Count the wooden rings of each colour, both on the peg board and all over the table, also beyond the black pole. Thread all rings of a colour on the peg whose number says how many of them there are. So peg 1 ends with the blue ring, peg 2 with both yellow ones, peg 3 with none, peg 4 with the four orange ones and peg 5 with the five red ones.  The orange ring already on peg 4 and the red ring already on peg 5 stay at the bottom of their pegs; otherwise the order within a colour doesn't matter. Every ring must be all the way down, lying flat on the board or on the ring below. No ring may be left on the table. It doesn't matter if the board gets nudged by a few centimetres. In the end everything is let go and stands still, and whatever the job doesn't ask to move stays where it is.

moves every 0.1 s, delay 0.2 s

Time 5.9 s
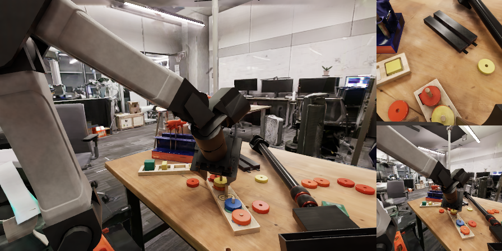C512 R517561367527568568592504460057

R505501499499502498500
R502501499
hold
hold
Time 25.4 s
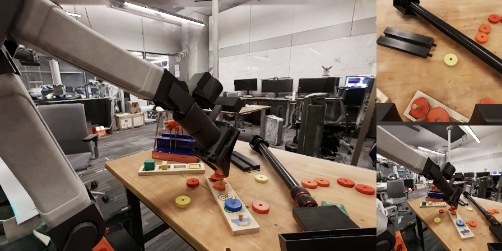C512 R520555368558570541558500418032

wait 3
R500503500
R500507500
R500507500
R501507500
R502506501
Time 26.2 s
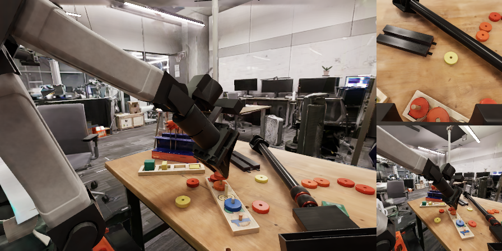C512 R520557367558571541558500418032

R502505502
R502506502
R502506502
R503506502
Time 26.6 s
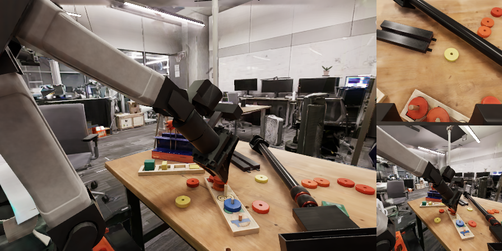C512 R519559367557571541558500418032

R503503502
R503500502
R502500501500499500515
R502500501500499500515
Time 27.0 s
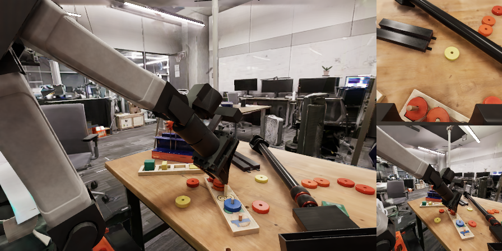C512 R520561367558571541558500418032

R501500501499499500515
hold
R501497501
R502497501
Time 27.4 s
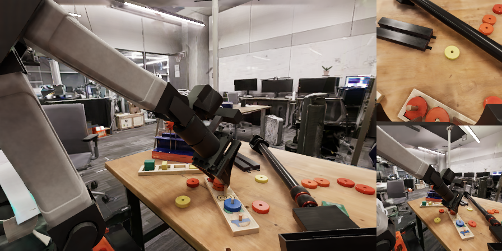C512 R520562367557571541558500418047

R502497501
R502497501
R502497501
R501497501
R501497501
R501497501
R502497501
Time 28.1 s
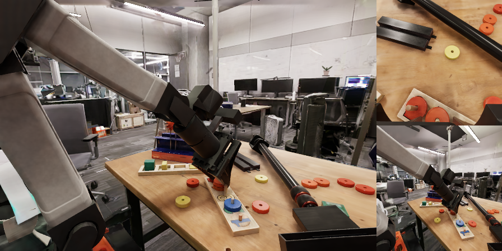C512 R520562367557571541558500419047

R501497501
hold
hold
hold
hold
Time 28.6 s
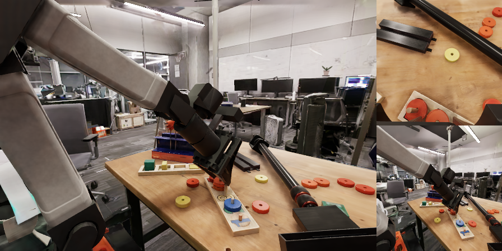C512 R520561368558571541558500419047

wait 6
R499490498
R499478497
R497466483501498499500
R495458469502495498500
R491467455502493498510
R488480454501490499510
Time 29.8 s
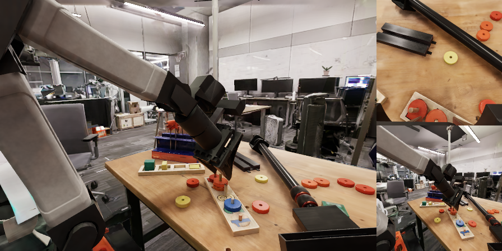C512 R521553364558570541558500419047

R484494461500487501506
R484509470500486502500
R485516479500486502500
R487520485501487501500
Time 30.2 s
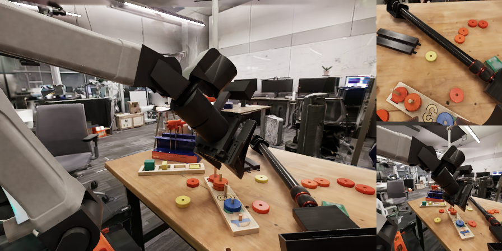C512 R522547348559568544560499420058

R487522489501489502500
R488518493501491501500
R492516499501493501500
R493516503501495501500
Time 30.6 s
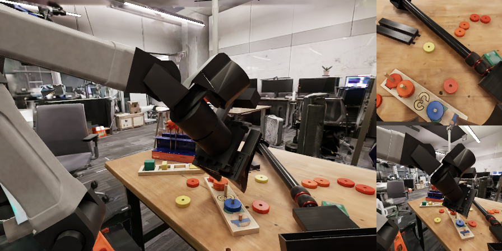C512 R521550343555568548566500425058

R496516505501496501500
R498517505
R501516505
R504515505
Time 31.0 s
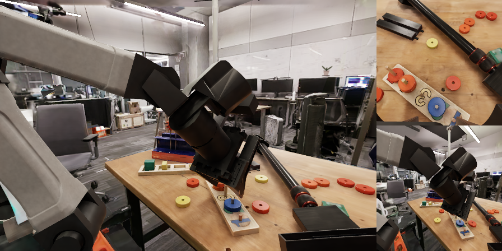C512 R519553343552569550568501427058

R503512505
R503509505
R501507505
R501506504
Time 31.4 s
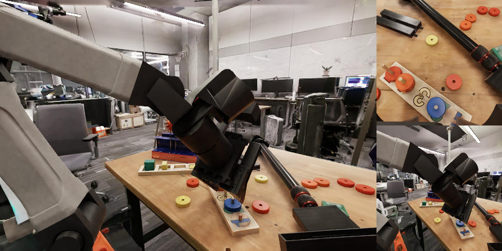C512 R520555343552569550569501427058

R500507504
R499507504
R499506504
R500503503
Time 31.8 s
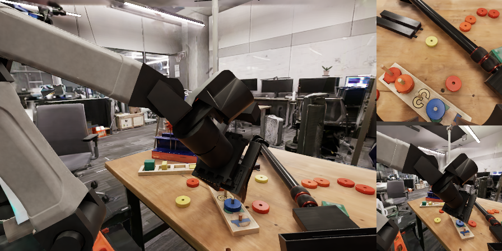C512 R520556343552569550569501428058

hold
hold
hold
hold
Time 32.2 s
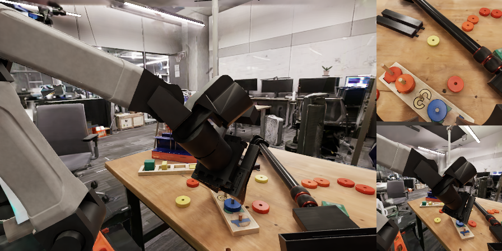C512 R520557344552568551570501428058

R498501499
hold
R500504501
R501508503
R503511504
R504511504
R506506503
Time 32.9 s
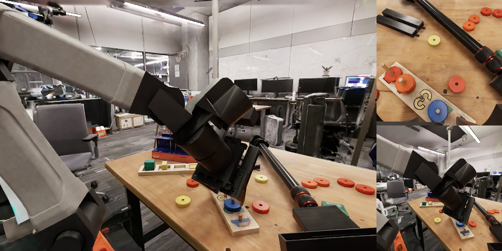C512 R520559345551568552570501429058

R507504502
R508503502499503498500
R507504501499503499500
R506505499499503499500
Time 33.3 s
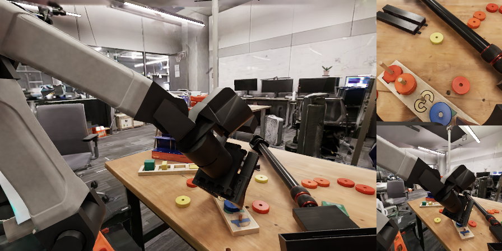C512 R521562347550568553571502430058

R506505498499504499500
R506504497499504499500
R506502497498503499500
R506501497498503499500
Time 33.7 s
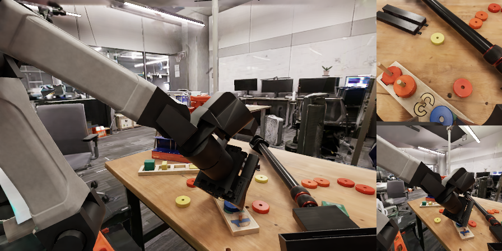C512 R521563348550568554571502430058

R505500497498503499500
R504499496498503499500
R504499496498503499500
R504499496498503499500
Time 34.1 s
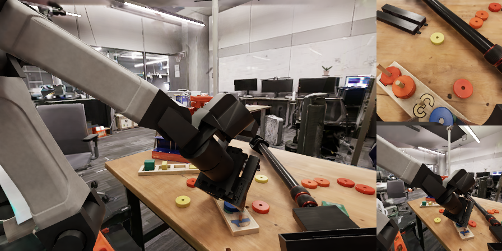C512 R521564348550568554572502430058

R504499497499503499500
R503499498
R502499499
hold
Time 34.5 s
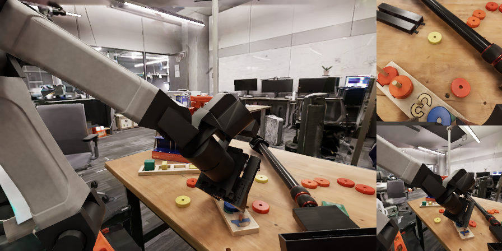C512 R522564347552568552570501429058

hold
hold
R500500500500500500460
R500499500500500500460
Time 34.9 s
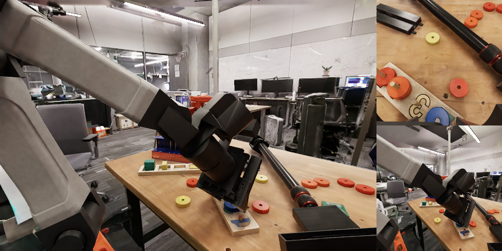C512 R522564347552568551569501428058

R500500500500500500460
R499500500500500500468
R500499500500500500468
R499500500500500500468
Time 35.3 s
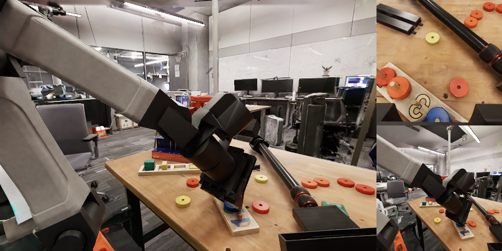C512 R522564347553568551569501428032

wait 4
R500489500
R500479500
R500466500
R500454500
R499460493499507498490
R494474484497514499490
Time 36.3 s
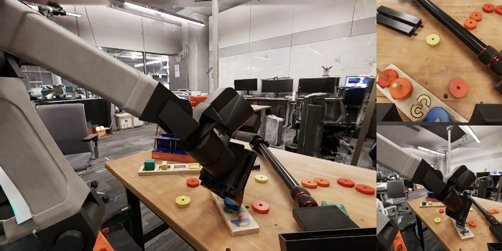C512 R523558347553568551569500428032

R488491477495520501490
R488500473494524502490
R489509471494525502490
R489515471494525503490
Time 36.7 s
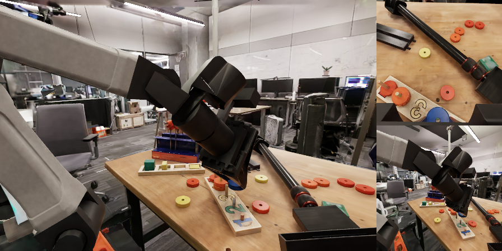C512 R524549344563565544560495420032

R492514476495520503490
R497512484497515502490
R500510489498511501490
R501510493499508500490
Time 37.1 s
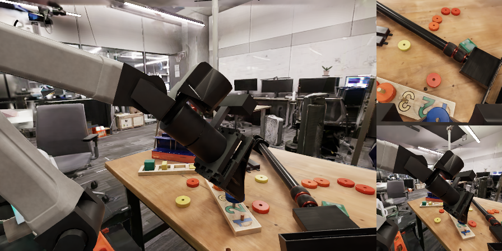C512 R521553338569568526543492410032

R503509495500507500490
R503505497500505499490
R504505499502504499490
R504508501502504500490
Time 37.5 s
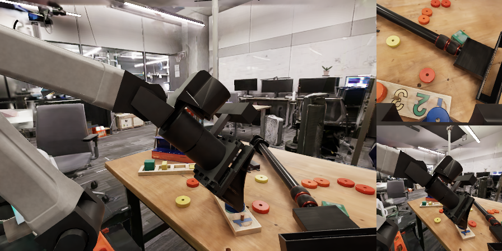C512 R521556335570569520535491407032

R504510501503504501490
R504508501502503501490
R503505501
R502503500
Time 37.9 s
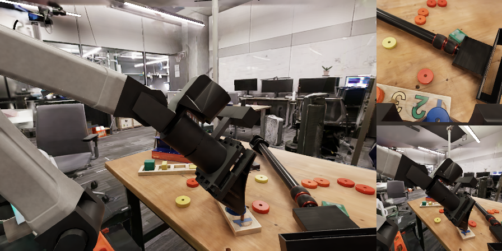C512 R522558336570568519532493405032

R502503500
R501503499
R501503499
R500503499
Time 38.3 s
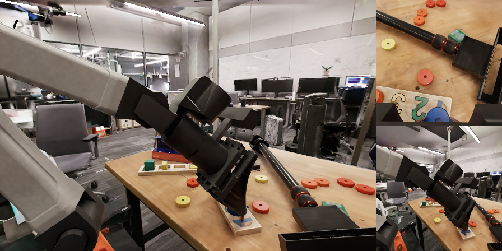C512 R522558336571568519531494405032

R500503499
hold
hold
hold
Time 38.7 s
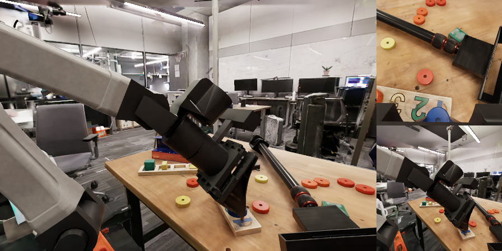C512 R522559336571568519531494405032

hold
R503501500
R505502501
R506503502
R506501502
R507500501
R505498501
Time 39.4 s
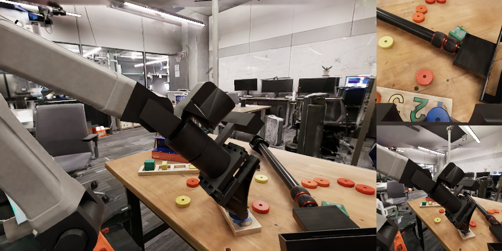C512 R523560336570569518531494405032

R504498501
R503497501
R502497501
R502498500
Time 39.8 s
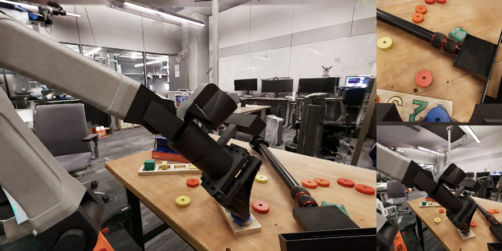C512 R524561336570569518531494405032

R501498500
R501498500
R501498501
R501498500
R501498500
R501498500
R501498501
R501498500
R501498500
R501498501502501500490
R500499502503502500490
R500499502503502500490
R500499502
R500500501
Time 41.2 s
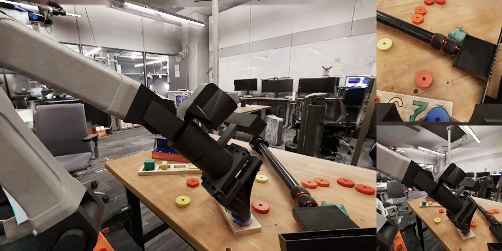C512 R524561337570569518530495405032

R500501501501500501490
R500502501
R500503501
R500503501500499502490
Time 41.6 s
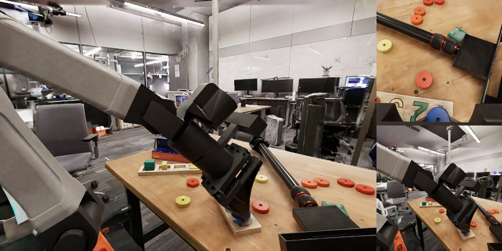C512 R524561337570569518529496404032

R499503501
R499503501
R499504501
R498505501500499502490
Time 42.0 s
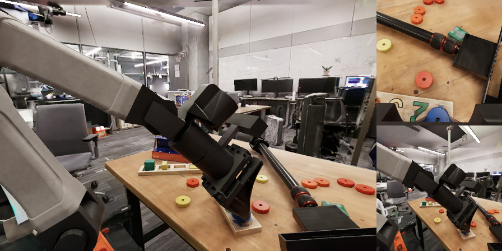C512 R524561337570569518529496404032

R498506501499499503490
R497506500499499503490
R497505500499500503490
R496506499499500503490
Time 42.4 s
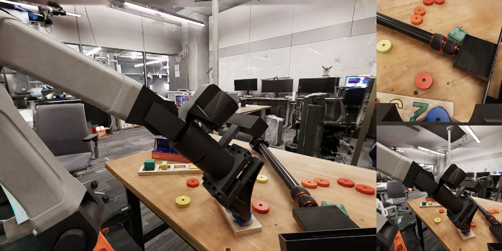C512 R525561337570569518529496404032

R496505499499500503490
R496505499499500503490
R496504499
R496503499
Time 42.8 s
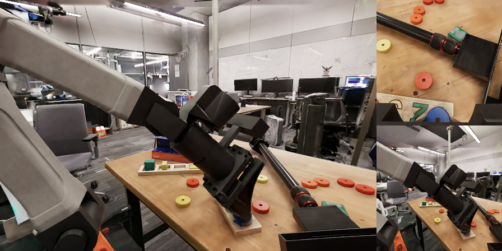C512 R525562337570569518529496404032

R497502499
R497502499
R498501499
hold
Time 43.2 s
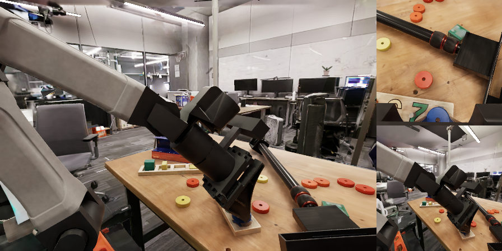C512 R524562337569570518529496404032

hold
hold
hold
R502498500
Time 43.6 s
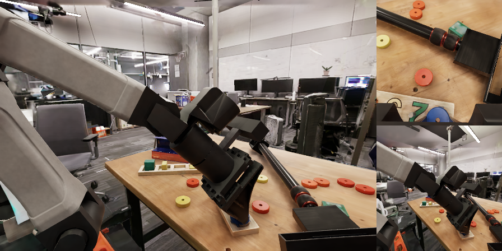C512 R524563337568571518529496404032

R502498500
R502498500
R501498501
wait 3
R500500500502501500490
R500501500503502500490
R500501500504503500490
R500502501504503501490
R500502501504503500490
R500502501503502500490
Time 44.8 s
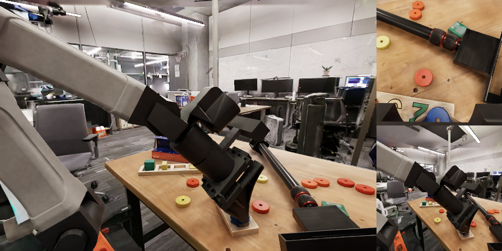C512 R524563337568571518528497404032

R500502501503501500515
R500502500502501500515
R500502501502501500515
R500502501
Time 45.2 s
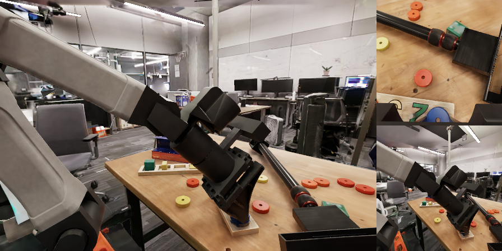C512 R524563337568571517526498404039

R500502501
R500502501
hold
R499502501
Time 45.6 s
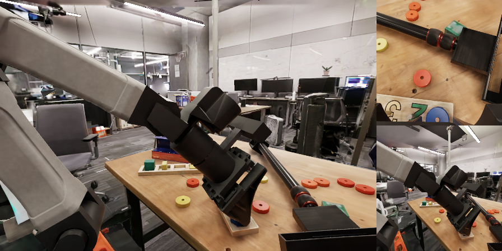C512 R524563336568571517525499403047

R499503501
R498503500
R498502500
R499501501
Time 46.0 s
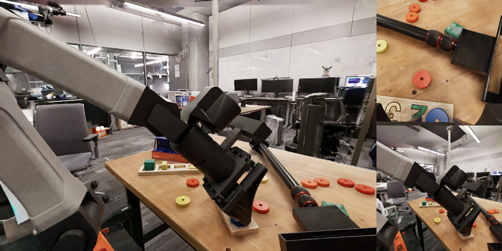C512 R524563336569570517525499403047

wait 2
R495490502500498500500
R491479504500496500500
R478476509500491500500
R467474514500487499500
R459476518500483499500
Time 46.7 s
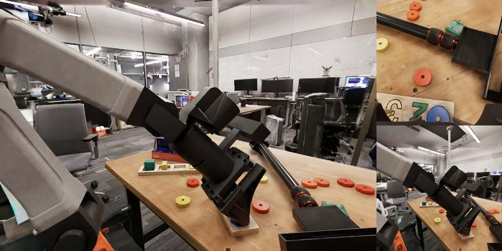C512 R522561337568571519526500403047

R453485519499482500510
R449496517497482503510
R446505516496481504506
R456510508495486506500
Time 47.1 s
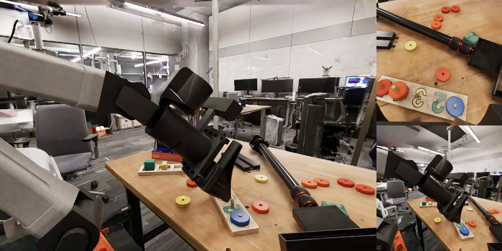C512 R514553343570565531539501408055

R459513505495487506500
R463512505495489505500
R463512507495488503500
R468510504495490503500
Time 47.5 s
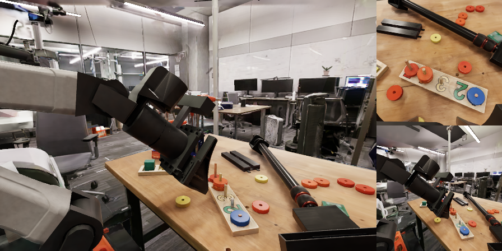C512 R502553349564565541553501415058

R475509499496494503500
R484508494495499503500
R490511493495501502500
R495513493495502502500
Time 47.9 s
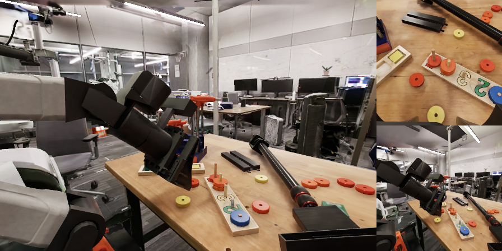C512 R494554354557565550564502424058

R497514494496502502500
R500512496497502501500
R502509499
R504507501
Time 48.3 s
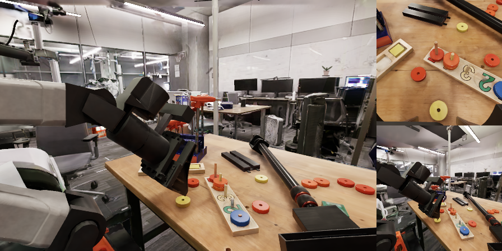C512 R492557353555568549565502424058

R505504501
R505501500499501497500
R504500499499501497500
R504498499499501497500
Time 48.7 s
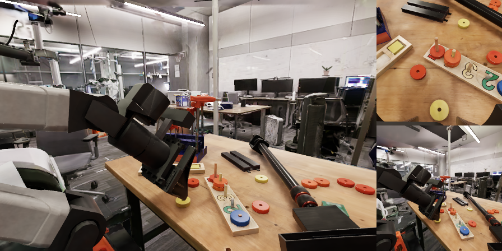C512 R492560354555568549565502424058

R503499498498501498500
R503499498
R503499498
R502499499
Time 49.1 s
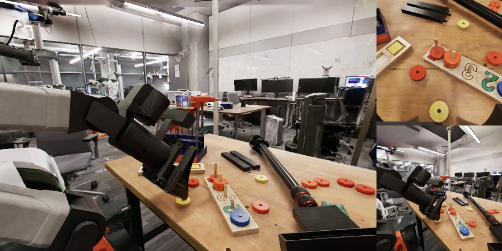C512 R492560354555568549565502424058

R502499499
hold
hold
hold
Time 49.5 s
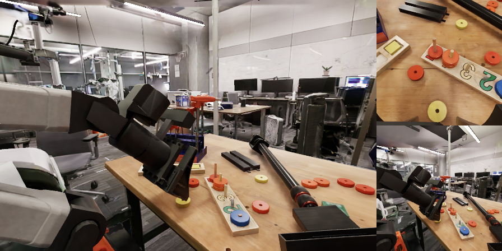C512 R493560353556568547564500423058

R500498501
R500498500
R500498500
R500498501
R500498501
R501502502
R502505504
R503509505
R503512504
R502513502
R501514501
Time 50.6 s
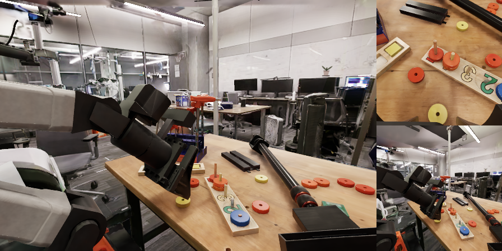C512 R494560355557567548565500424058

R502514501
R501513501
R501512500
R501511500
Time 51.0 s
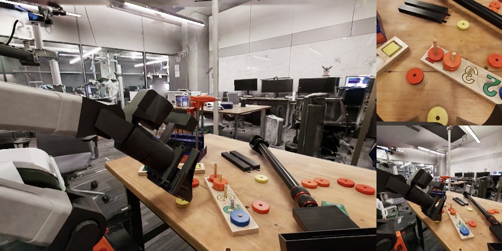C512 R495563355557567548565500424058

R500510500
R499510499
R499509499
R498508498
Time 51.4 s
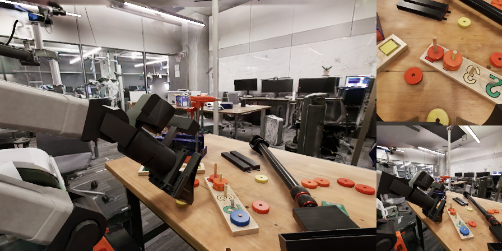C512 R495564356556568547565500424058

R498508498
R497509497
R497508497
R497507497
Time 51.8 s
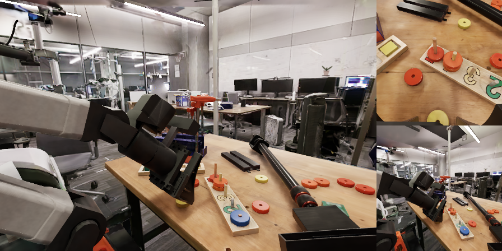C512 R496565356557567548565500424058

R498504499
hold
hold
hold
